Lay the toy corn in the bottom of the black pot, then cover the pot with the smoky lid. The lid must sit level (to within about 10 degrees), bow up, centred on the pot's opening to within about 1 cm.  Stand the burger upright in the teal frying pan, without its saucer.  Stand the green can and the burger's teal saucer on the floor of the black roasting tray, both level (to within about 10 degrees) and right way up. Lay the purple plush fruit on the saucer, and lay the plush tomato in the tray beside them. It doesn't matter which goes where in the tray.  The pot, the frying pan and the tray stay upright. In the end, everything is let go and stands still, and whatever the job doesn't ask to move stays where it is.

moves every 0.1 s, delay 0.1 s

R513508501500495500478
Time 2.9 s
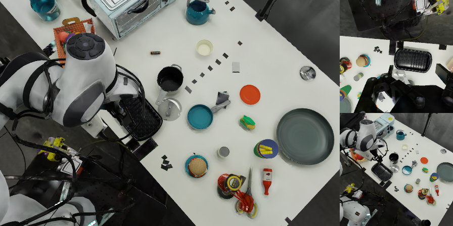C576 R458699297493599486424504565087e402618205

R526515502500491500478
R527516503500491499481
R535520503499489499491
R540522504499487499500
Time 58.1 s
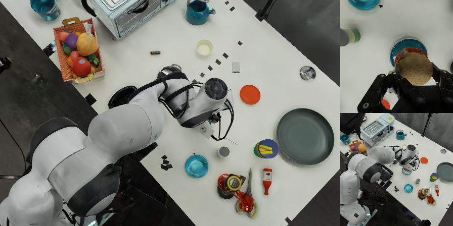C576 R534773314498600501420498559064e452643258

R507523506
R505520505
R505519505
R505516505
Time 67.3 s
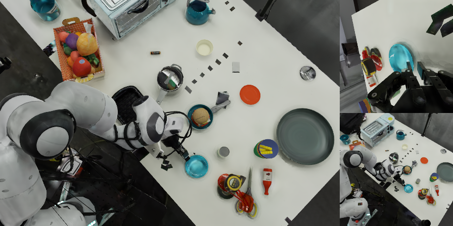C576 R520790270550568446453573549019e422653282

R510508499
R511508497
R512507496
R513506495
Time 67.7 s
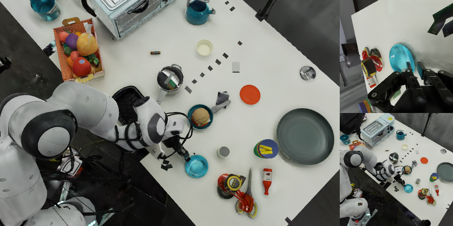C576 R520791269549569446453573550019e423653282

R514506496
R512505498
R511504499
R510504501
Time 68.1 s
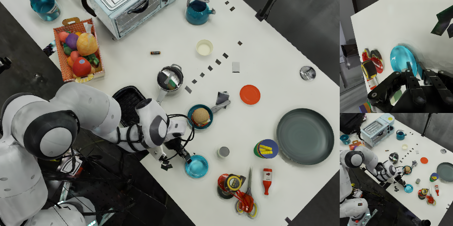C576 R521791268549569446453573551019e424654282

R509504502498499498500
R509504502498499498500
R509504502498499498500
R508504501
R506503500
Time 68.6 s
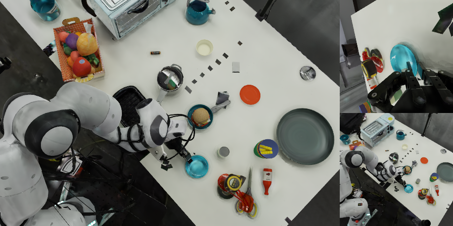C576 R523792268549568446454573550019e424655283

R504502500
hold
hold
hold
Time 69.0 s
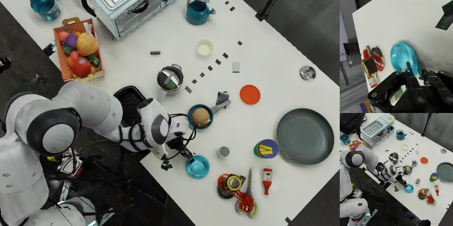C576 R524792268551567446454574549019e425656284

R498501500
R498501500500500500480
R498501500500500500480
R498501500500500500483
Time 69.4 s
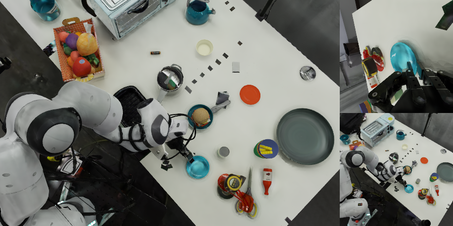C576 R524792268551567445454574549012e425656284

R498500501501500500492
R498500501501500500495
R498500501501500500495
R498500501501500500495
R498500501
R498500501
R498500501
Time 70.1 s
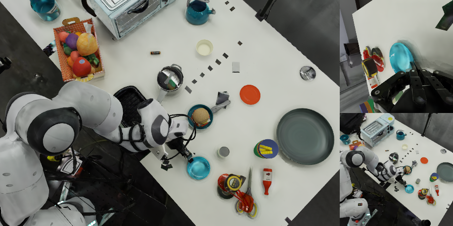C576 R524793268551567446455574549005e424656284

R498500501
R498500501
R498500501
R498500501
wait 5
R496488502
R493477504
R483471512
R475466517499502500495
R472466517497503500495
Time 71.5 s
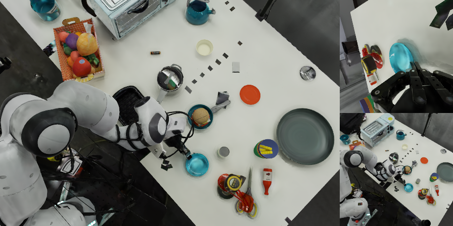C576 R522790272552568448454573550005e422654282

R468468518497504500495
R466472518497504501495
R463476519497505501495
R471481511497505501495
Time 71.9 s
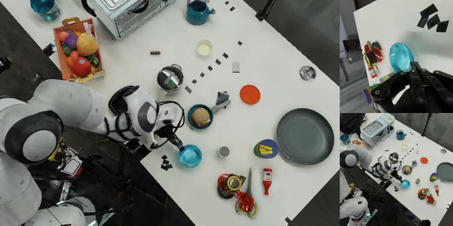C576 R513783281553568449453573549005e416647278

R470482512497506501495
R469482514497506501495
R466480519497506501495
R474482515498505500495
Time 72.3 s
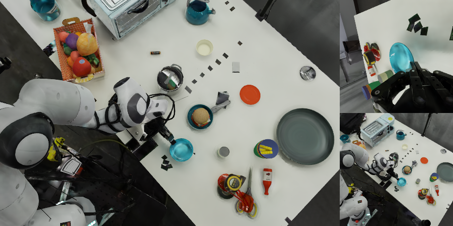C576 R504780287551568448453573550005e413643275

R473481518498505500495
R472480518497505500495
R468479522497506500495
R474482517497505500495
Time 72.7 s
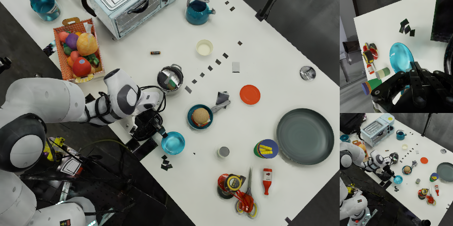C576 R496777294551569448454573551005e410641273

R473481518497505500495
R471481519496505500495
R467479523496506500495
R474482517497505500495
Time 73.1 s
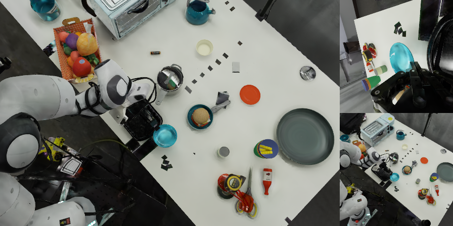C576 R486774302551568448454573551005e407640272

R474483520497505500495
R473483521497505500495
R470482526496506501495
R476484520496505501495
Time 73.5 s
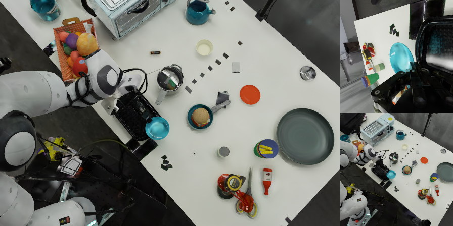C576 R479771310550569448455573552005e405640271

R475493521496505500495
R474503522496505500495
R472509524495505500495
R477523520495505499495
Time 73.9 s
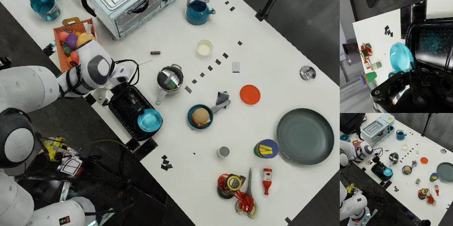C576 R471770318549570448454571553005e403642273

R484532514495505499495
R491537507494505499495
R497528503495505499495
R500524500496505500495
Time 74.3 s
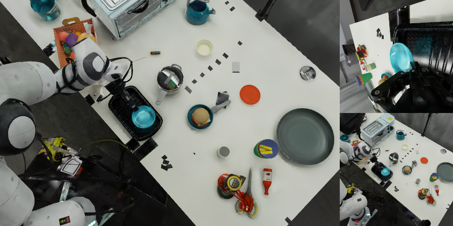C576 R466778321549569447456573552005e400647278

R501521498497504501495
R500519497498504501495
R499518497498504501495
R499515497498504501495
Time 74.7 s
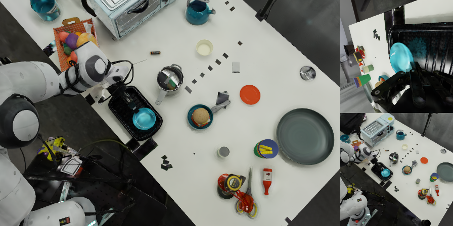C576 R466784320550567445457574552005e400652281

R499514497498504502495
R499513498498504502495
R499513498498504502495
R499513498498504501495
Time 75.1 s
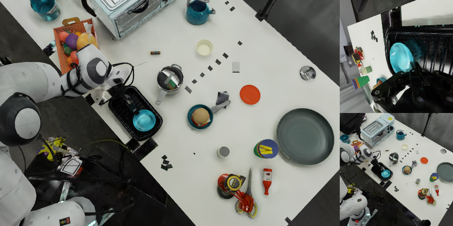C576 R466787319549567445457574552005e400654282

R499511498498503501495
R499509499498503501495
R499506499498503501495
R500504500498504501495
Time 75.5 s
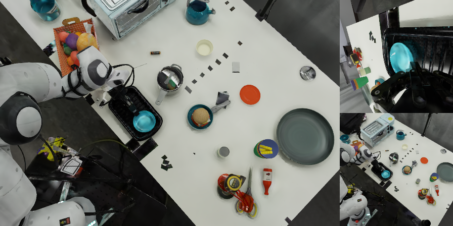C576 R466790319550567445457574551005e400655283

R500503500499504501495
R500503500499504501495
R500502499498503501495
R500501499498502501495
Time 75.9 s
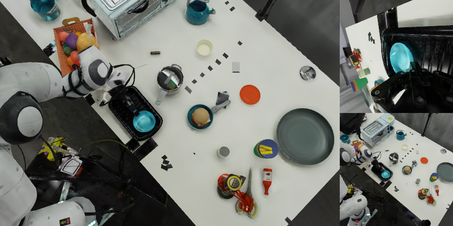C576 R466790319548568445457573553005e400655284

hold
R499499498
R499499498
R499499499
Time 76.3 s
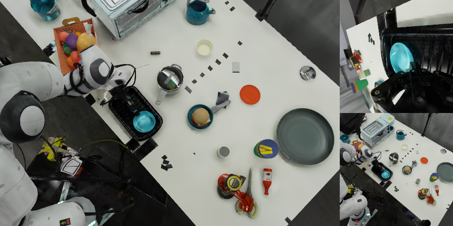C576 R466791319547567443458574553005e401656284

hold
hold
hold
hold
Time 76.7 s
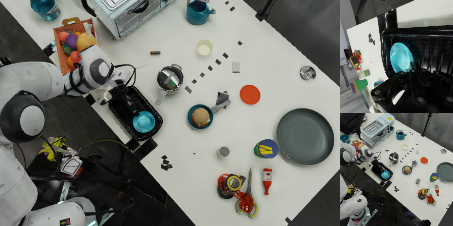C576 R465791319547567443457574552005e401656284

R500499500500500500514
R500499500500500500513
R500499500500500500512
hold
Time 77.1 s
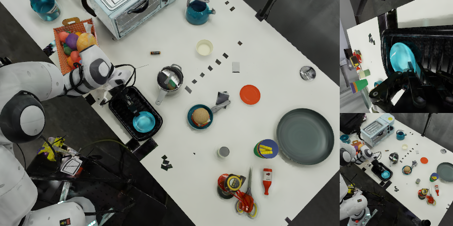C576 R465791319547567443457574552015e401656284

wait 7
R496496505
R492494509
R489485512
R487477513
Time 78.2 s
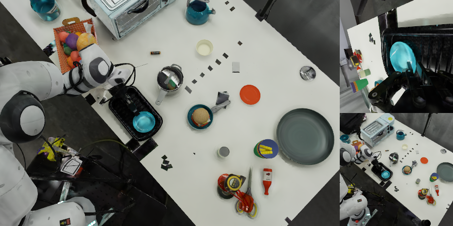C576 R465790320547567442458574552017e401656284

R496465507
R505455500502500501500
R520460490505500503500
R533468482507499505500
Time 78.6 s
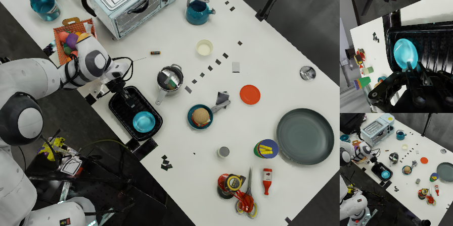C576 R464782323546568442458574553017e401653282

R540478474508499506500
R532489477508498506500
R532495477509498506500
R532497478509497506500
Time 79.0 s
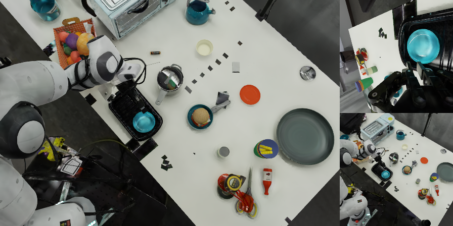C576 R476774318541573445455568557017e407645276

R536498478510497506500
R529498481509497505500
R530497481509497505500
R531497481510497506500
